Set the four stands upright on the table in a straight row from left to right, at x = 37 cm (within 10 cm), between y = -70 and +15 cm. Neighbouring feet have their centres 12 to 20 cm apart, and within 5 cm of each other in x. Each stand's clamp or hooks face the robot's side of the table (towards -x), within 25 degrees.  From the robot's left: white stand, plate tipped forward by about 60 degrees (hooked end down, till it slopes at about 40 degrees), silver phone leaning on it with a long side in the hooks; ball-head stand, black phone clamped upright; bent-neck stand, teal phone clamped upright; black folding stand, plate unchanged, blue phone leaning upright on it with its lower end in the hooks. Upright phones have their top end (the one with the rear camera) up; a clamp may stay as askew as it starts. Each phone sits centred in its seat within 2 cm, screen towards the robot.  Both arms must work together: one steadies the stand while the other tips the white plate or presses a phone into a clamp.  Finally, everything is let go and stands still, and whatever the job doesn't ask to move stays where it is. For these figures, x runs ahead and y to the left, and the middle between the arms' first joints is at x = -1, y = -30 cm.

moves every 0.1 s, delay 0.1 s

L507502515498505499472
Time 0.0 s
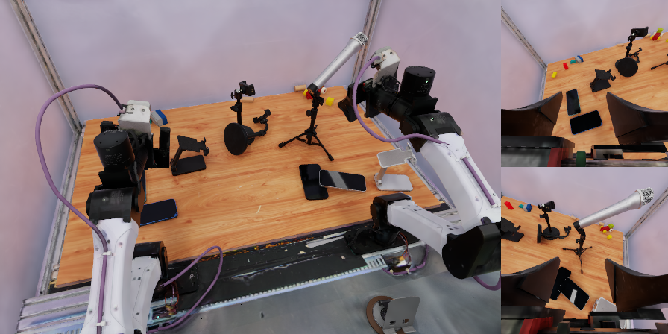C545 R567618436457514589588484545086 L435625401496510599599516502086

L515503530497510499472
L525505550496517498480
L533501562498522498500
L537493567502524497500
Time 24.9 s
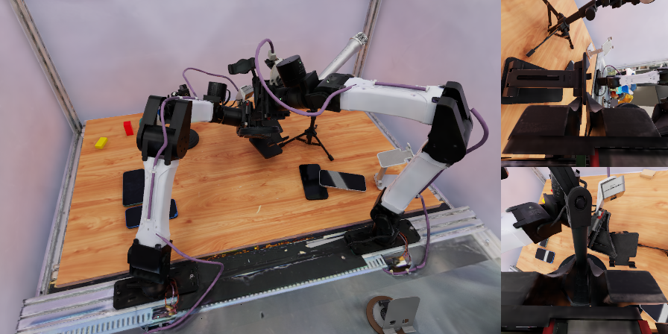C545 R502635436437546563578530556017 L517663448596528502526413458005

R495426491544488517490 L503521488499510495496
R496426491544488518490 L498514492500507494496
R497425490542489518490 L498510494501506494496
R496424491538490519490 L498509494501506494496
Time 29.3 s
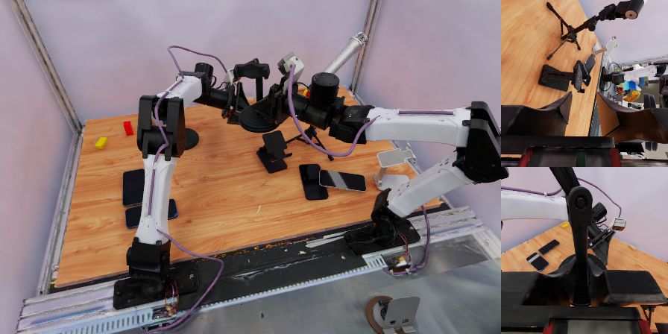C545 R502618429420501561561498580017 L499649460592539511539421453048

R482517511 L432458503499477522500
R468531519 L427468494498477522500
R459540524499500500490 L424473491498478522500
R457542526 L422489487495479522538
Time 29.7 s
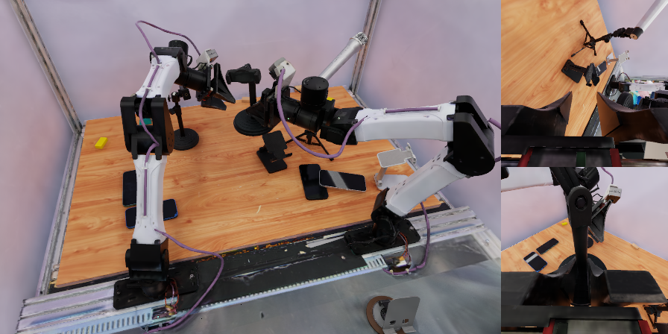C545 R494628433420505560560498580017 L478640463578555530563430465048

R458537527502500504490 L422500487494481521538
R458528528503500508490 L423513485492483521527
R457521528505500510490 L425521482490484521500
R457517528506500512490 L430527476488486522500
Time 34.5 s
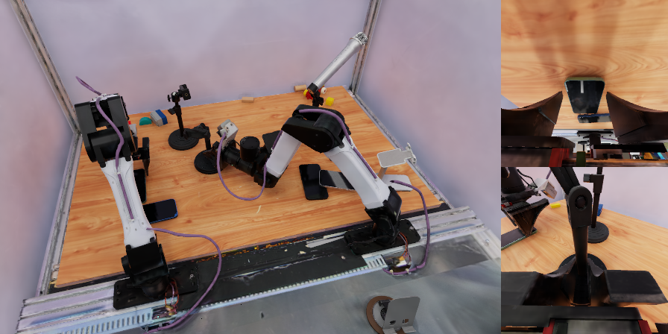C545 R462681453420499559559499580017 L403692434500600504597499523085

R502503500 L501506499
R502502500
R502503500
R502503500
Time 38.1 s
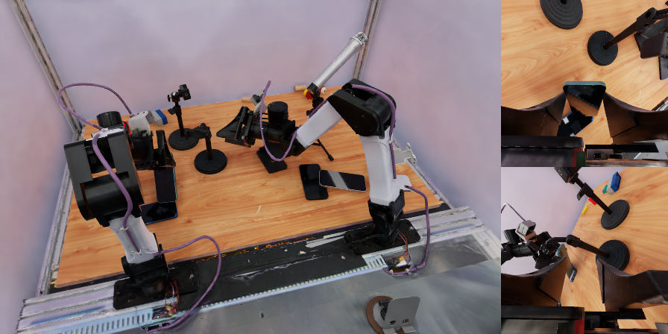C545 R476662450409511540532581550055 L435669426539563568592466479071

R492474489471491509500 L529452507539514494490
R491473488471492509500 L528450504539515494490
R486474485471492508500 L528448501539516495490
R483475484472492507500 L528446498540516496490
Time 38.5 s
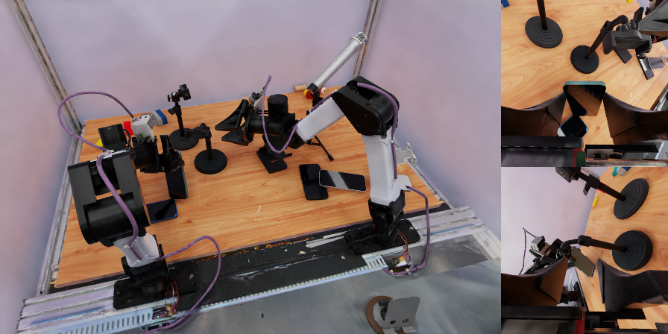C545 R474655447405512530520594526055 L443663424551538577585465461071

R480477484476493506500 L529444493540517497490
R479481485480493505500 L529442489540517498490
R483489487485495503500 L529440487539517499490
R487496489490495501500 L529439484538516501490
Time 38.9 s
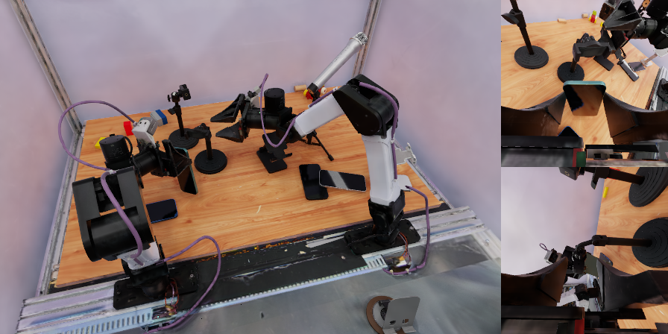C545 R470648445403509524512599510055 L451656420561513578578471444071

R492503493493497499500 L526443487535514502490
R493505495495498498500 L525448489532512503490
R493504496496498498500 L518458493525509504490
R493504496497498499500 L512469495518506503490
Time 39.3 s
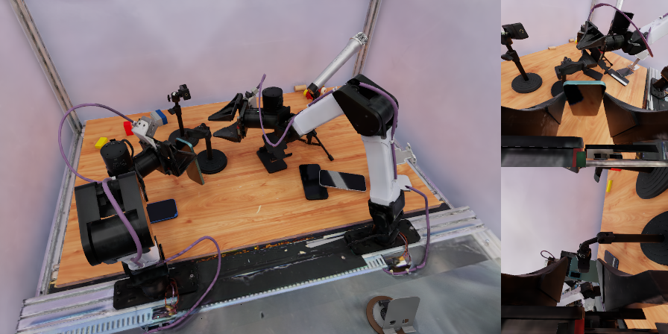C545 R470648444403510523512599506055 L456647418568496573572482433071

R494503496498498499500 L507478497513503503490
R496505497 L505484498510501503490
R497507498 L504487498509501503490
R499506500 L504489498508501502490
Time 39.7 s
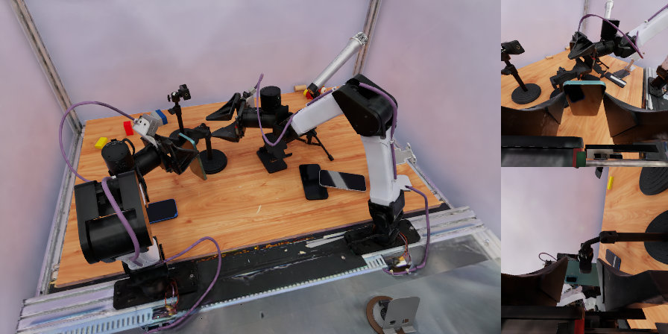C545 R468648443403511521512599505055 L457643417571492570569487429071

R500503500 L503489499508500502490
L502491499506500502490
L501494500504500501490
L499496501
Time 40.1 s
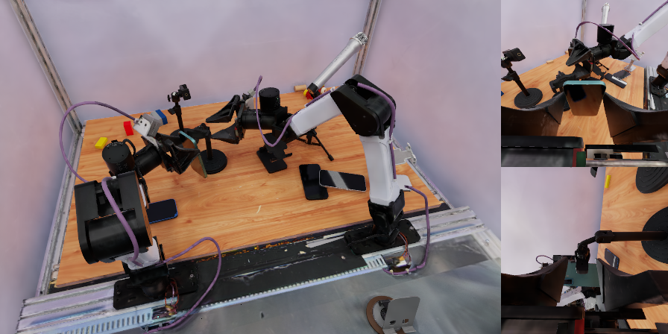C545 R468649443403512521513599504055 L458641416572489569569492428071

L499497501
hold
hold
hold
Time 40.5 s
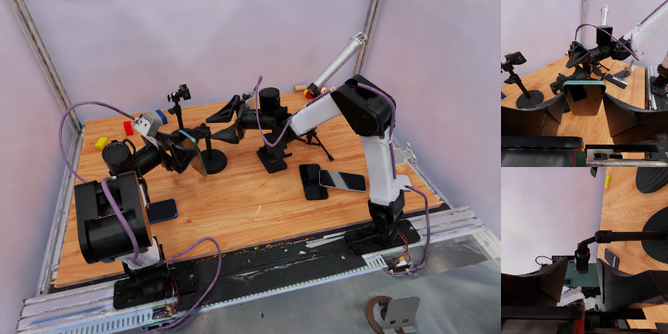C545 R468649443403512521513599504055 L458640416572488569569494427071

R491500501
R484500502
R483500502500499501500
R484503503
R487505504
R490504505
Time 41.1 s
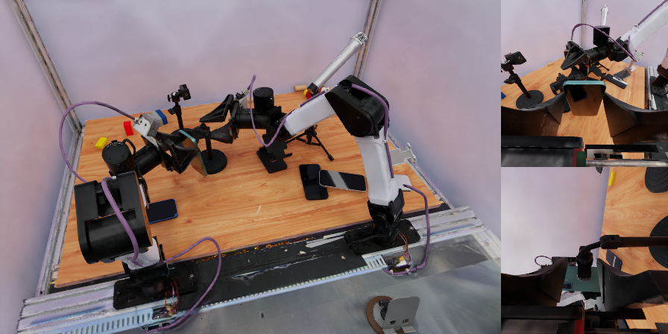C545 R463649443402510518511599505055 L458640416572488569569494427071

R490504504
R491505504
R492505505
R491506506
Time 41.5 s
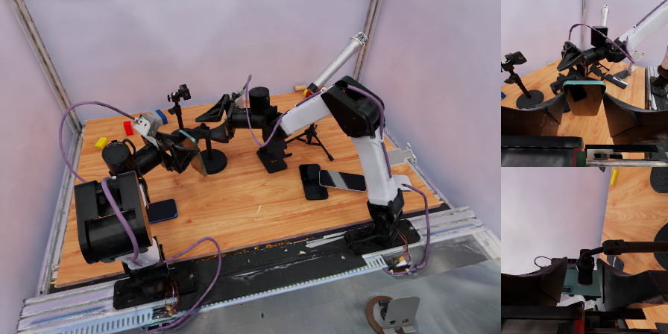C545 R460648443402509517510599506055 L458640416571488569569494428071

R491506506
R491506506499503499500
R494506506499503499460
R497506506499503498460
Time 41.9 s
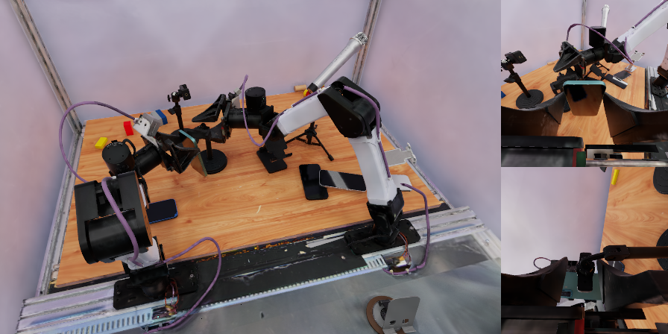C545 R458649443402509517510599506050 L458640417571488569569493428071

R498504506499503499460
R499500505500502500467
R499500505500502500467
R499500505500502500467
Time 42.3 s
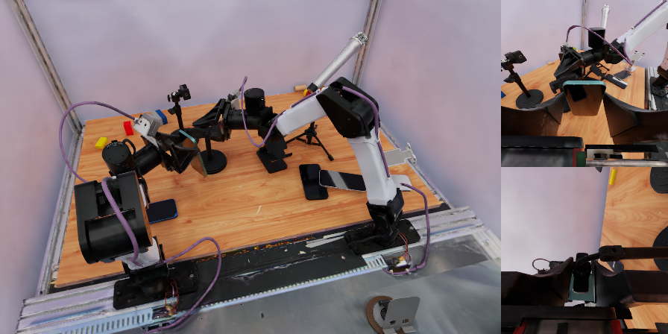C545 R457650443402510517511599504033 L458640417571488569569493428071

R499500505
R499500504
R500500504
R500500503
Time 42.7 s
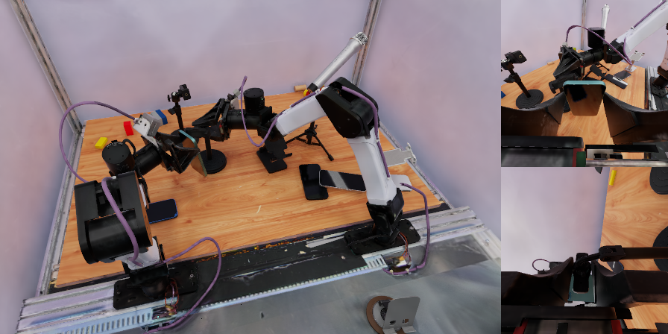C545 R457650444402511517511599504033 L458640417571488569569493428071

R500500503
R500500503
R500500502
hold
hold
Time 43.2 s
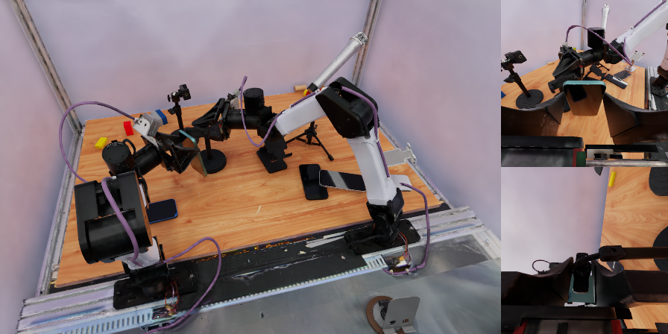C545 R457650444402511518512599504033 L458640417571488569569493428071

hold
R501506501499501498490 L501498509500499501490
R501513501498501497490 L502497518
R501512500498500497490 L502495527499498501490
R502512500498500497490 L500496532499496501490
R502512500498500497490 L498497530500495501490
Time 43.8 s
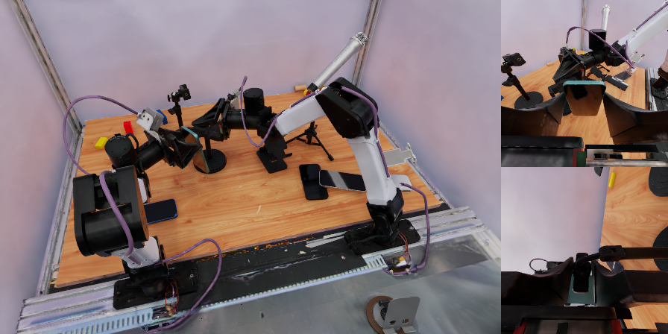C545 R457650444402510519511599504033 L460639421572489569568492428071

R501512500498500497490 L497497526501496502490
R501512499498500497490 L497497523502497502490
R501512500498500497490 L497495520503497502490
R502512500498500497490 L498494518504498502490
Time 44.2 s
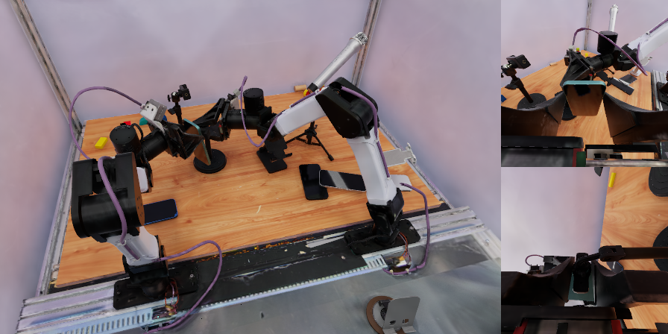C545 R457650444402510519511599504033 L460639428569490571571491430071

R502511500498500497490 L499494517504499503490
R501511499498500497490 L499494512504499503490
R501511498498500497490 L499493508504499503490
R501511499498500497490 L496495505504498502490
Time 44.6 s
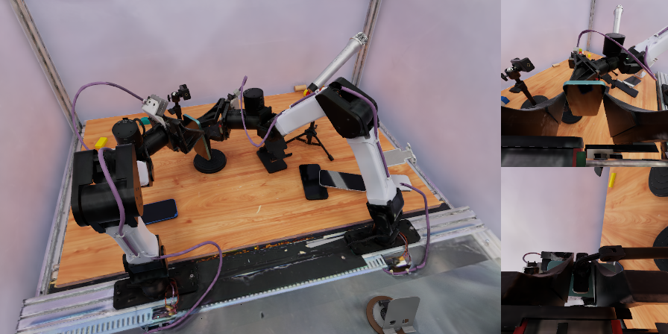C545 R457650445402510519511599504033 L459639433569490572572491431071

R501510499498500497490 L493495506504497502490
R502510499498500497490 L490494507504496502490
R501510498498500497490 L489494508504495502490
R501510495498498497490 L486494509504494502490
R501511492498497497490 L483494511504492502490
R501510494498498497490 L486496508503494502490
R501510496498498497490 L489497506503496502490
R501510496498498497490 L491497505503497502490
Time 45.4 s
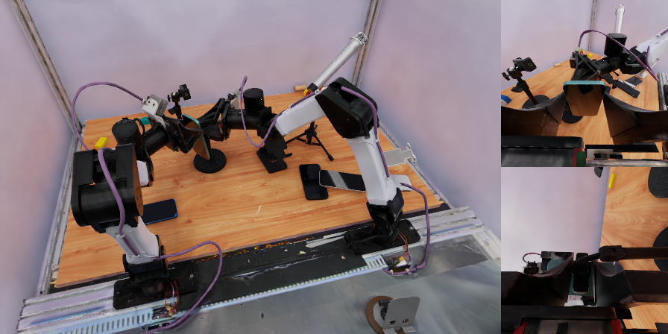C545 R457650445402510519511599505033 L459639433567490573573491432071

R501510496498498497490 L492497505503497502490
R501510496498498497490 L491496505503497502490
R501510496498498497490 L491496505503497502490
R501510496498498497490 L492496505503497502490
R501510496498498497490 L491496505503497502490
R501509496498498497490 L492496505503497502490
R501508496498498498490 L493496504502497501490
R501508497498499498490 L496497503502498501490
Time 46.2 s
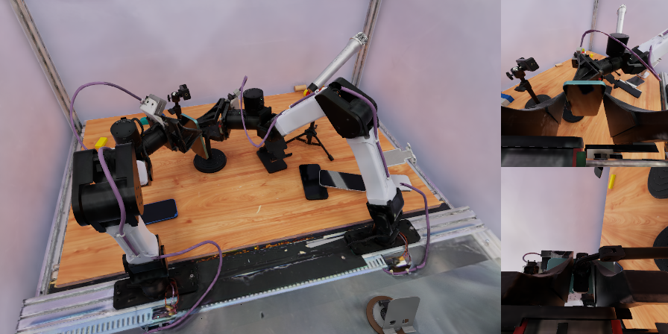C545 R457650445402510519511599505033 L458639433567490574573492432071

R501508496498499498490 L496497503502498501490
R501508497498499498490 L496497503502498501490
R501508497498499498490 L496497503502498501490
R501507497498499498490 L496497503502498501490
R501507497498499498490 L496497502502498501490
R501507496498499498490 L496497502502498501490
R501507496498498498490 L497497502
R502507496498498498490 L497497502
R502507496498498498490 L497497502
R502507496498498498490 L497497502
R501507496498498498490 L497497502
R501507496498498498490 L497497502
R502507496498498498490 L497497502
R502507496498498498490 L497497501
R502507496498498498490 L497497501
R503509495497497497490 L489496505503494501490
R505512494497496497490 L481494510505491501490
R506514492496496496490 L473493513506487502490
R507516490496494495490 L465492517508483502490
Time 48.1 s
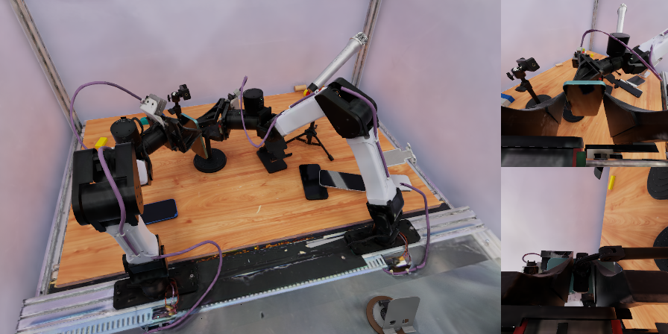C545 R456650445403510520511599505033 L457639434567491573573493432071

R508518488495493495490 L458490520509479503490
R510520486494492494490 L450488524510476503490
R511520485494491494490 L445488525510474503490
R512520484494490494490 L440487525510472503490
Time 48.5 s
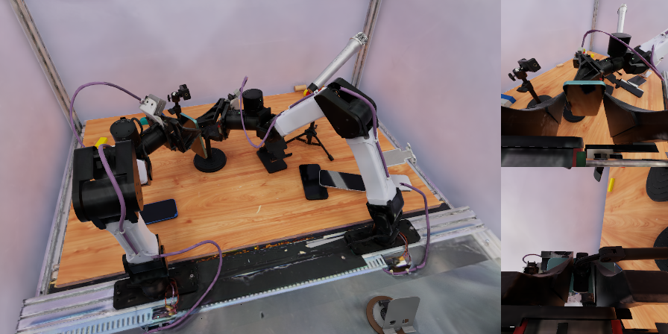C545 R456651446403510522511599505033 L457639435567490573573494432071

R512521483494489494490 L436487526510470504490
R512520482494489494490 L435486525511469504490
R512520481494488494490 L434485525511468504490
R513520481494488494490 L432484525512467504490
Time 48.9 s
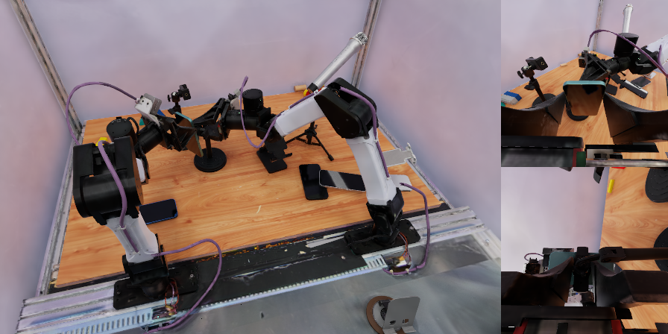C545 R456651446403510523511599505033 L453639436565490576575494435071

R513521481494488494490 L435484524512468504490
R513520481494488494490 L439483522511469504490
R513520481494488494490 L442484521510463504490
R513520481494488494490 L444484520508457504490
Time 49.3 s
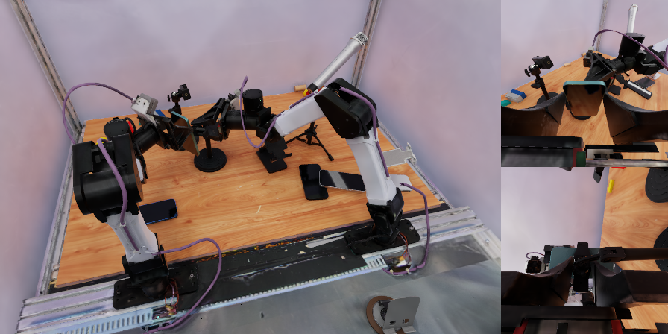C545 R456651446403510522511599505033 L450640438563490577577494437071

R513521481494488494490 L443485520507451503490
R513521481494488494490 L443487518506446504490
R512521480494488494490 L442488515506444504490
R512521480494488494490 L441490512505443504490
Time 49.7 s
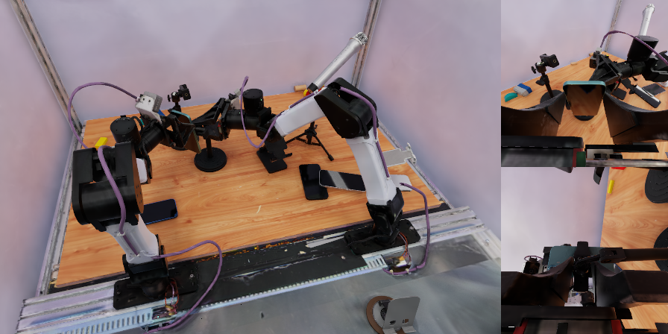C545 R456650446403510523511599505033 L451639440551492586585492448071

R512521480494488494490 L439491509504442504490
R512521479494488494490 L438492506503441504490
R512521479494487494490 L437492504504447505490
R511521478494487493490 L436493502504452505490
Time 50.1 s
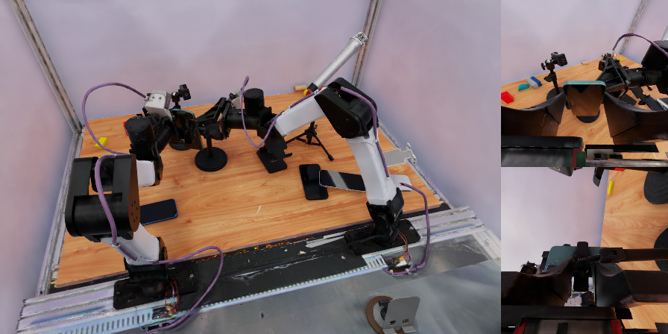C545 R457650447403510523511599504034 L452639442534494594593491465071

R507519478495489494490 L449494499504463504490
R504517478496490494490 L463495495504472503490
R503515480497492495490 L476496493504480501490
R502514483497493495490 L490497491503487500490
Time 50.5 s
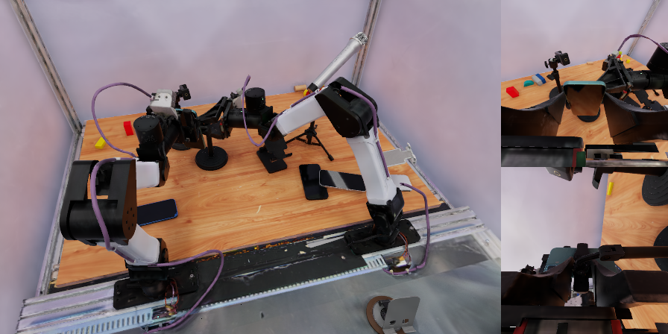C545 R458650448403510523511599504034 L453639442526496596596492473071

R500512486497495496490 L504498489503494499490
R498510488498497496490 L517498488503501497490
R498510489498497496490 L514498489503501497490
R500510488498495497490 L501500492503498498490
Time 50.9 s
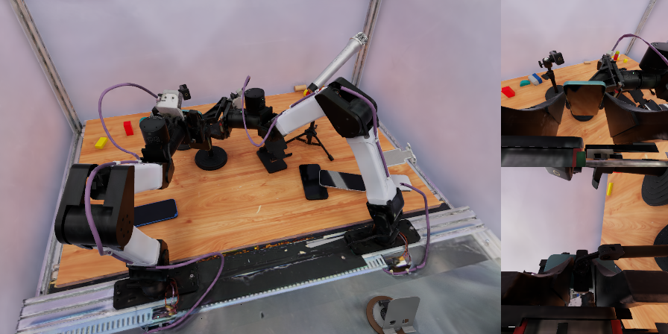C545 R457651448403510524511599504033 L457639441527496596596492472071

R500510488498495497490 L500500492503498498490
R500510488498495496490 L500500492503498498490
R500510487498495496490 L500500492503498498490
R500510488498495496490 L500500492503498498490
R500510488498495497490 L500500493502498498490
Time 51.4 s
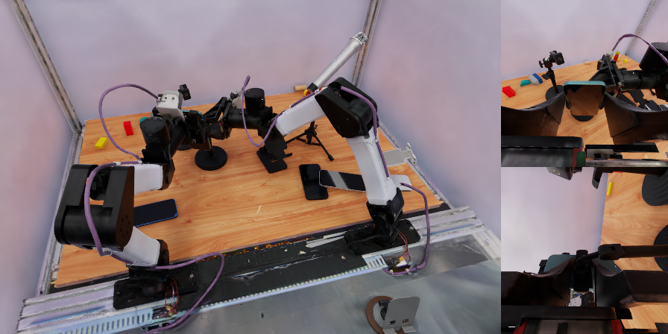C545 R457651447403510523511599505033 L457639440526495596596492473071

R500510489497496497490 L500499495
R501510491496497497490 L500499497
R501510493496497497490
R502510493496498497490
